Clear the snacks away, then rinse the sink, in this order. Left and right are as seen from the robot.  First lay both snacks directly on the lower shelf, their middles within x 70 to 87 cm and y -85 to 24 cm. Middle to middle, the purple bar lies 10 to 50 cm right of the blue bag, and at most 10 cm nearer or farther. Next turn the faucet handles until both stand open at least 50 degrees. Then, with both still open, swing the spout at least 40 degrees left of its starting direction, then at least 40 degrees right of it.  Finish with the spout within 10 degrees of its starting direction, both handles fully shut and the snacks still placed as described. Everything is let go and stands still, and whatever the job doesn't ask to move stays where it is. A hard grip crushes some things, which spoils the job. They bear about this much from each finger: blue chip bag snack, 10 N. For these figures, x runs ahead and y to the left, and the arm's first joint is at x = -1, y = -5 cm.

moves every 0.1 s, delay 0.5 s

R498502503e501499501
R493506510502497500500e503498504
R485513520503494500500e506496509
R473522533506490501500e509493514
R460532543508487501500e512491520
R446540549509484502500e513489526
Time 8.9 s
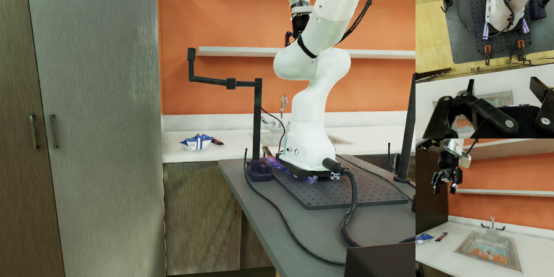C513 R604485560507596473400507498088e593421461

R434546550510482503500e513488532
R422550548511481504500e511487536
R412553543512480505500e508488539
R404555535512479506500e505488540
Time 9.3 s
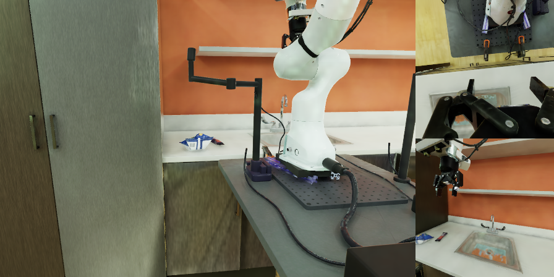C513 R599489568509597478401507491088e595420464

R399555525512479507500e501489541
R396555514512480508500e497490541
R397553502511480509500e492492540
R400550492510481510500e489493537
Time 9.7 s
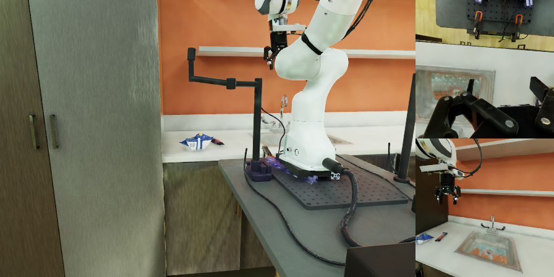C513 R582501581509599489404506473088e598417472

R407546482509482511500e486495534
R415541476508484511500e484496530
R426536472507486510500e483498525
R437530470506488509500e484499520
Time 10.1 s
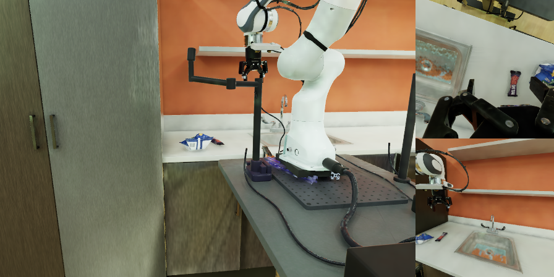C513 R548519590502600505414505450088e598413485

R449524472505490508500e485499516
R461518476504493507500e488500511
R474511483503496506500e492500507
R486505490502498504500e497500503
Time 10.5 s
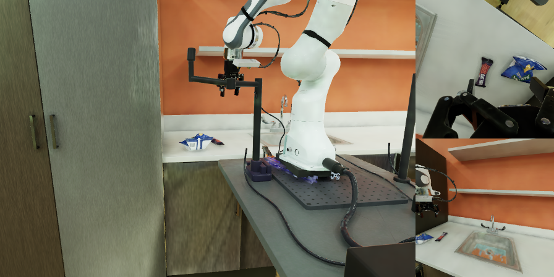C513 R524531585492599513424502435088e595412494

R493501495501500503500
R496499498
R497499498
R497499498
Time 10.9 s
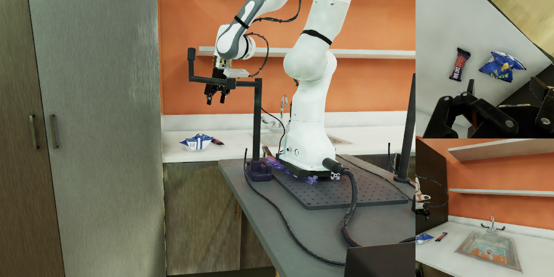C513 R508539576483597516433501426088e590412500

R497499498
R498500498
R499500498
hold
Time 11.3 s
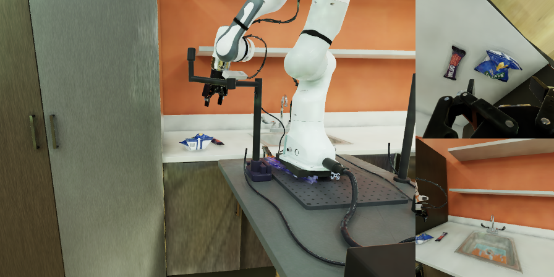C513 R507540576483597517433501425088e589412500

hold
hold
hold
hold
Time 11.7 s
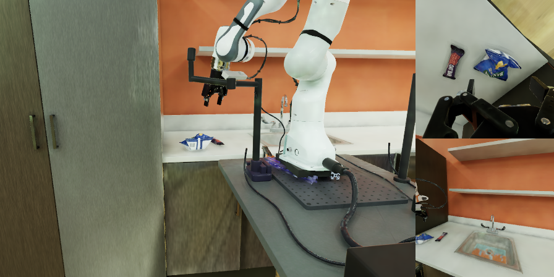C513 R506540575481597517433500426088e589412500

hold
hold
R500501501500497499500e498500501
R498507502500491496500e491500508
R495516504501481492500e481501517
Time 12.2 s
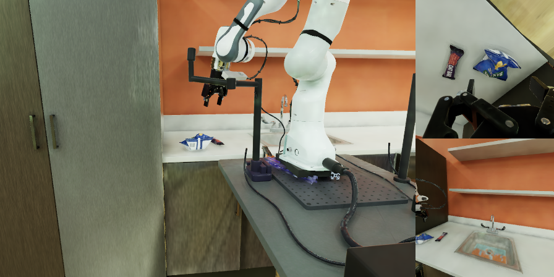C513 R506540575481597517432500426088e589412500

R492528507500471488500e468503529
R490539512500463484500e455507540
R488548516499458482500e446511548
R488553517498456481500e443515551
R489553516497457482500e444518550
R490547515496463484500e451519543
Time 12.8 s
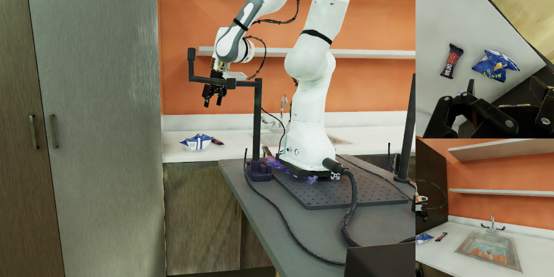C513 R506541574482597516439502421088e588412502

R492535512497472487500e463516533
R494522510497482491500e476512522
R497511509498489494500
R499505507499493495500
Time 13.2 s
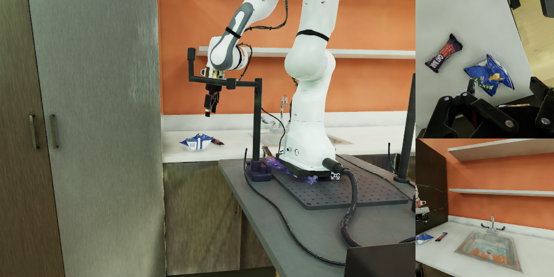C513 R504552576490599512474509404088e578413510

R500502505499495496500
R501501504499496496500
R501502504499496496500
R500502504499497497500
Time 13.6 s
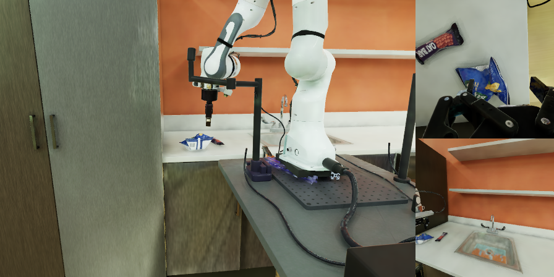C513 R502563578497600508499508400088e568417519

R500502504
R500503503
R500502502
hold
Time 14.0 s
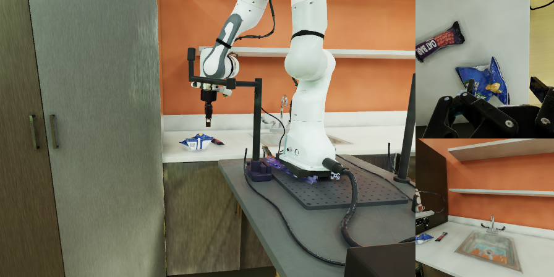C513 R502562578498600507502507400088e567418520

hold
hold
R500499499
R500499499
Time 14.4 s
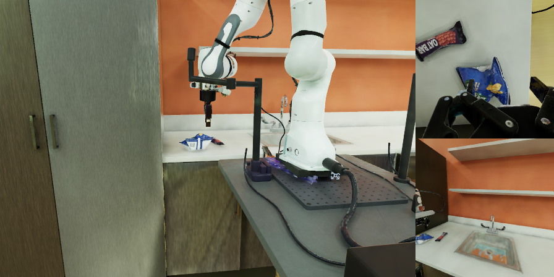C513 R502563579500600507504507400088e566418521

hold
hold
hold
hold
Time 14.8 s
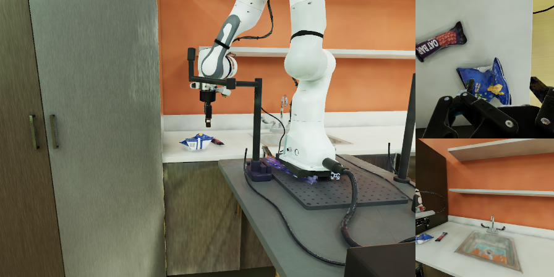C513 R502563580500600507504507400088e566418521

R501511500500500500474
R500523502500500500474
R500533503500500500476
R498538504501500501487
R497534506
R496530507
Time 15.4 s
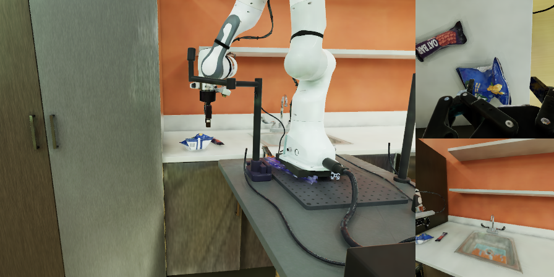C513 R502563580500600506504506400085e565419522

R496524508
R496519508502502502500
R496517508502502502500
R496515507502502501500
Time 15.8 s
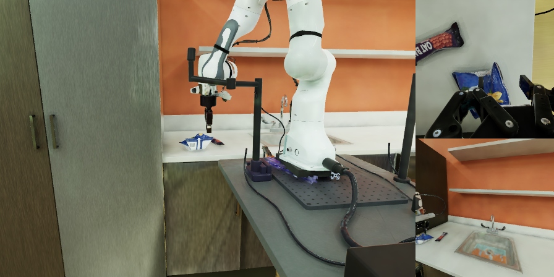C513 R503570579501600505505505400061e563421524

R497515507502502501500
R497514507502503501500
R497514506502503502500
R497511506502503502500
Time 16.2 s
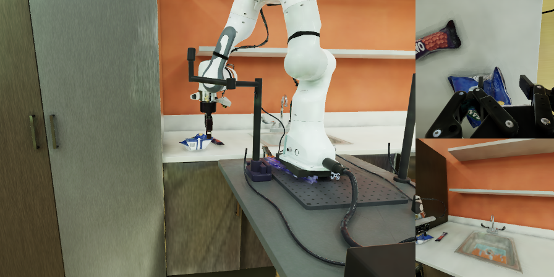C513 R502577579501600505506505400061e559424529

R497508505502502502500
R497506505502502501500
R497504505502502501500
R497504505502502501500
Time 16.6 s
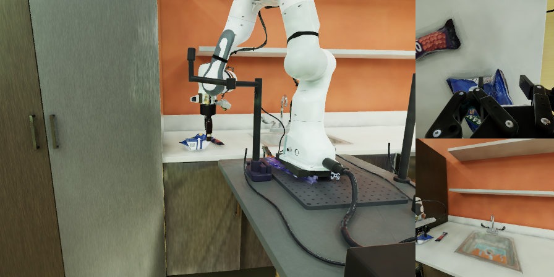C513 R502580580501600505506505400061e557425530

R498504505502502501500
R498504504502502501500
R498504502
R498502500
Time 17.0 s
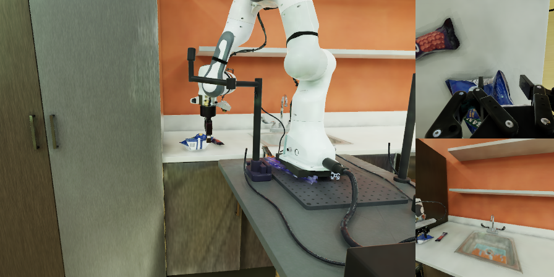C513 R502581580501600505506505400061e556426531

R498501499
hold
hold
hold
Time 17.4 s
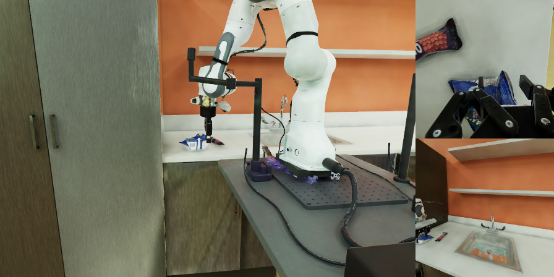C513 R502582581500600506504506400061e555427532

hold
hold
hold
hold
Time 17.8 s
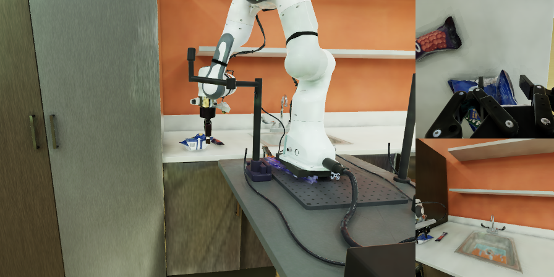C513 R501582581500600507504507400061e555427532

R500499499500500500461
R500499499500500500461
R500499499500500500464
R500499499500500500475
R500499499500500500485
R500499499
hold
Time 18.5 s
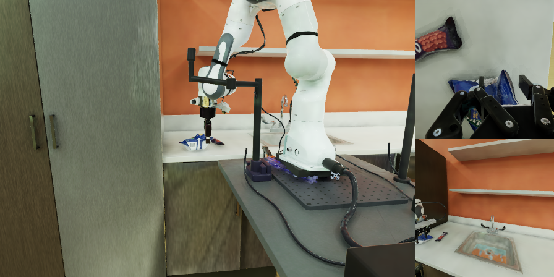C513 R501582581500600507504507400054e555427531

hold
hold
hold
hold
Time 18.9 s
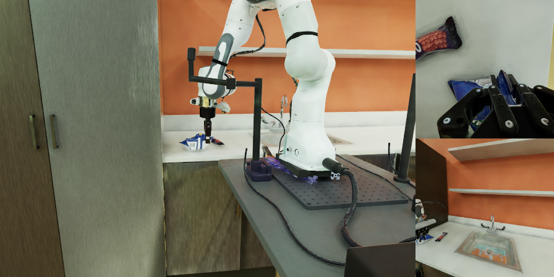C513 R501582581500600507504507400024e555427531

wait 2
R501493500
R501488500
R501477500
R503469499
R505462497
R506458495
R506469493
R506480492
R506492491
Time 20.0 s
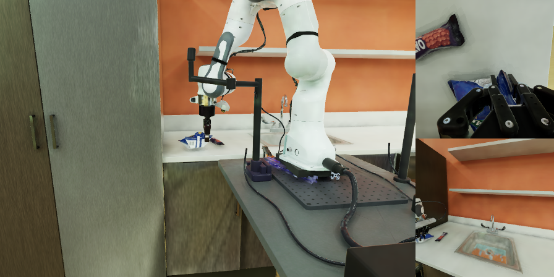C513 R500579582499600508504508400024e556426530

R506498492497499499500
R505501493497499499500
R504500494497499499500
R503499496
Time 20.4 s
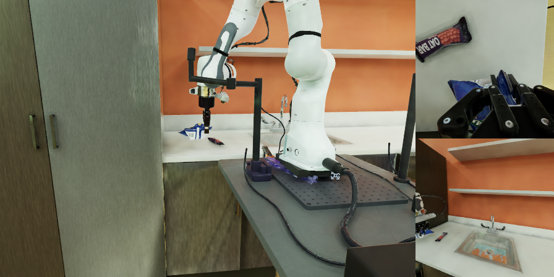C513 R500569583499600509504509401024e561422526

R502498498
R502498500
R502498501
hold
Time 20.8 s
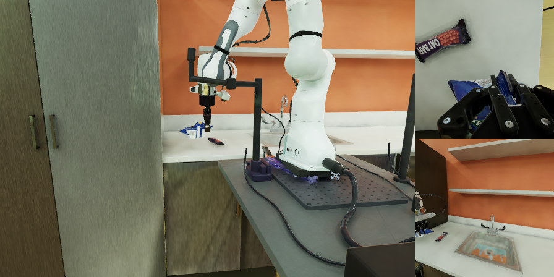C513 R501568582500600509504509400024e563421524

hold
hold
hold
hold
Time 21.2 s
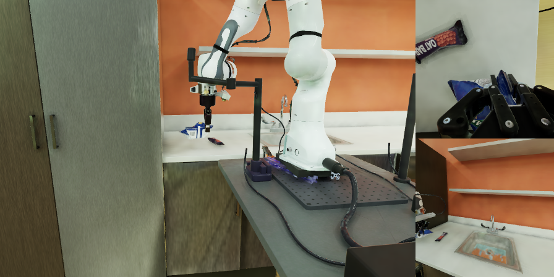C513 R502568581500600507504507400024e563420524

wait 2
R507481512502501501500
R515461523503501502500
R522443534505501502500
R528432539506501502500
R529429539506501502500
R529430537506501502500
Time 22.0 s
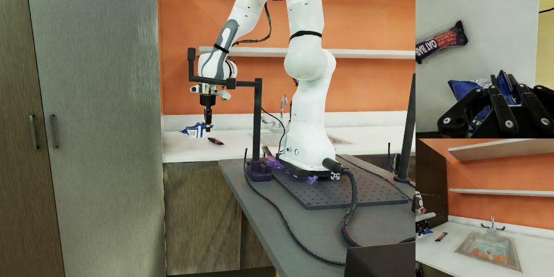C513 R502568581500600507505507400024e565419523

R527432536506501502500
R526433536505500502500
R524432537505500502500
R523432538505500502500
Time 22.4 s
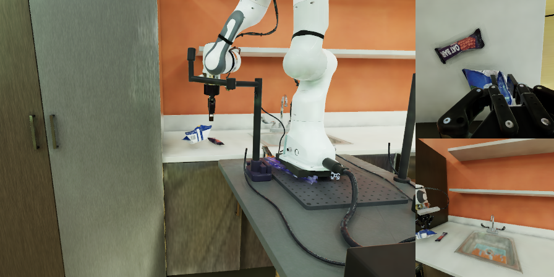C513 R507553590498599511503511401023e572416518

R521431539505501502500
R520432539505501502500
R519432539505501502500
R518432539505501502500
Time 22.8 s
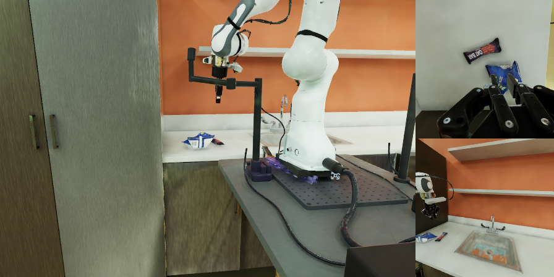C513 R516530602496598518502518402023e584412508

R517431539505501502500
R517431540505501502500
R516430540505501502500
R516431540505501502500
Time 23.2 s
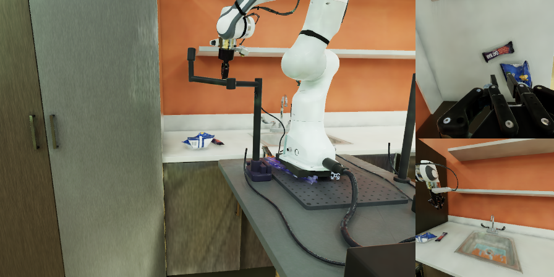C513 R523509611493597523501523403023e591412502

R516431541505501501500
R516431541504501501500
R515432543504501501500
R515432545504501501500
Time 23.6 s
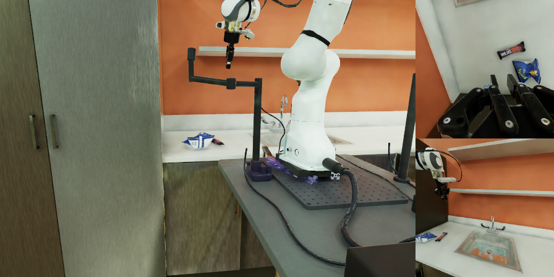C513 R528491620491595528499528404023e594412499

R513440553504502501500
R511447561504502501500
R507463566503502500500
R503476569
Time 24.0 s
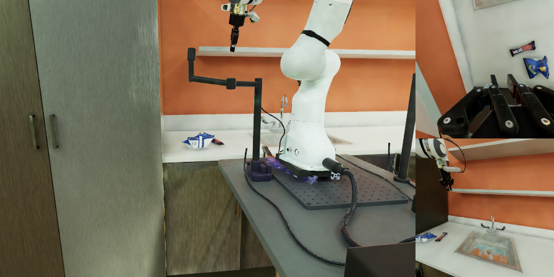C513 R535466629488593534498534406023e595412499

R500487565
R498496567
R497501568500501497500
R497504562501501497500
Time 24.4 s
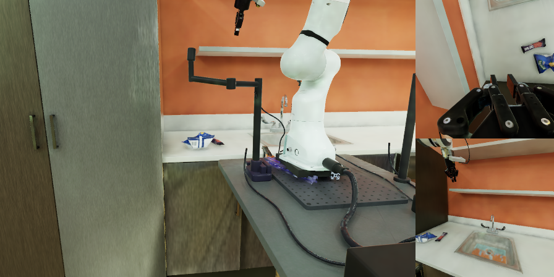C513 R540447639485591539496539408023e593412504

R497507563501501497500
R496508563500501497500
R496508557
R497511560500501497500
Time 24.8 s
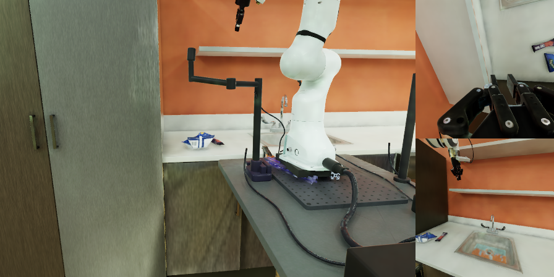C513 R541444653485591540496539408023e587414515

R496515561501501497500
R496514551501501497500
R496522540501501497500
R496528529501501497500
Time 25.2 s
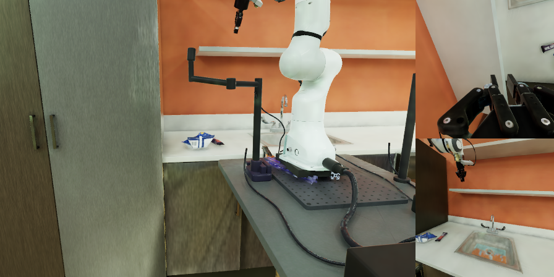C513 R541445666485591539495539408023e580417527

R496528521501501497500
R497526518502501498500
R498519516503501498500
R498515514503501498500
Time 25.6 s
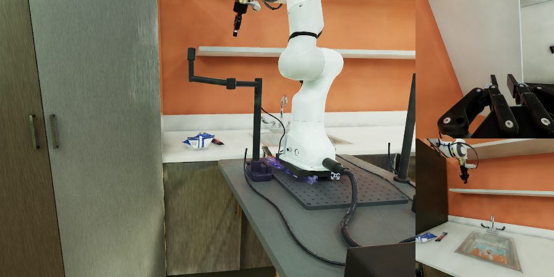C513 R541447676485591539495539408023e576422537

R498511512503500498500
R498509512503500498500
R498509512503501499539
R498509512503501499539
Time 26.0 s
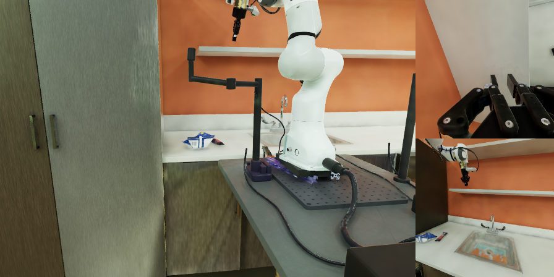C513 R540453679486591538496538407023e575425541

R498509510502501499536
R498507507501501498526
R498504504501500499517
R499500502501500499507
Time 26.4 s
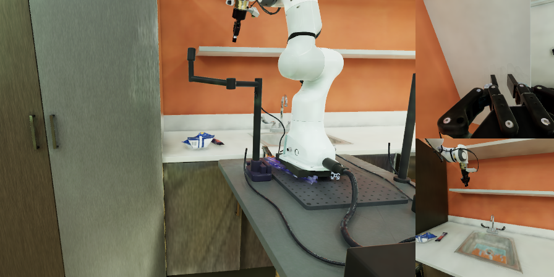C513 R540454680486591538496538408025e575425541

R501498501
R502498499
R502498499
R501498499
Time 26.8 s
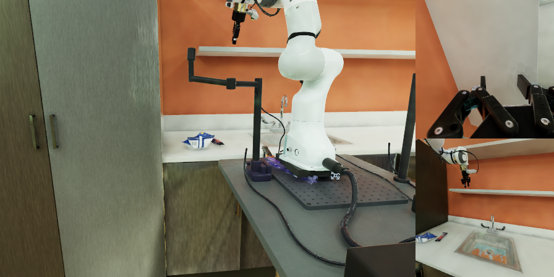C513 R540457682486591540496539408058e574425541

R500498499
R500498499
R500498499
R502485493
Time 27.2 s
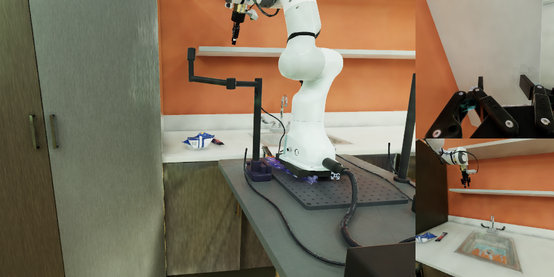C513 R540457682487591540496540409062e574425541

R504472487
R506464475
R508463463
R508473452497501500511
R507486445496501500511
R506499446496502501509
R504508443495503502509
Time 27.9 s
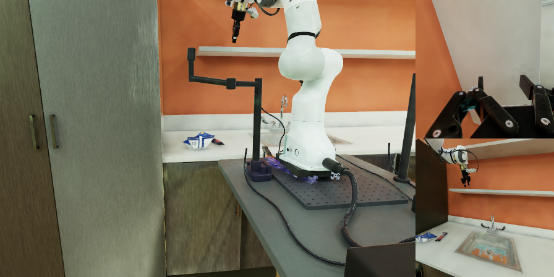C513 R540453682487590542496542409062e575424540

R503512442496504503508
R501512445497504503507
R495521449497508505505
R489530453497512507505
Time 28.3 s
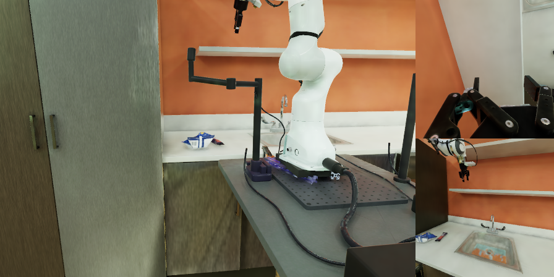C513 R542442671488590543498543410073e578419531

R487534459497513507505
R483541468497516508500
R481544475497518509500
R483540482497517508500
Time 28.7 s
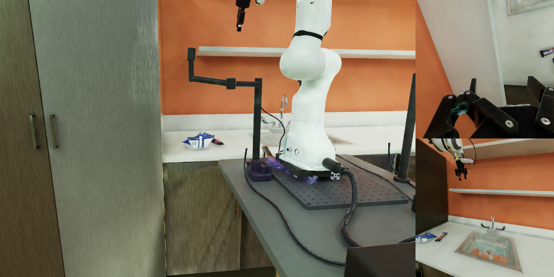C513 R544443659488591540495540409082e583415521

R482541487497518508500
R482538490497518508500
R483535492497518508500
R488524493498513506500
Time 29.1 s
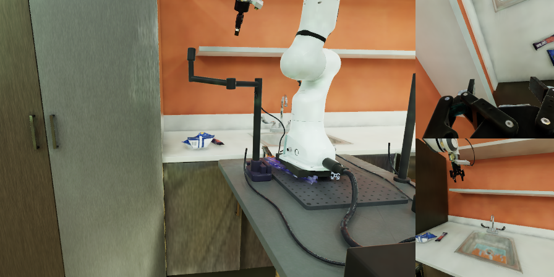C513 R539453649487591539479536409087e588413512

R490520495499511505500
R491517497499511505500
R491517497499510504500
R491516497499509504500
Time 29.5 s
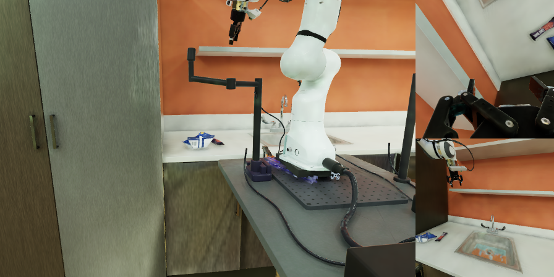C513 R534465646487592537462530413087e588412511

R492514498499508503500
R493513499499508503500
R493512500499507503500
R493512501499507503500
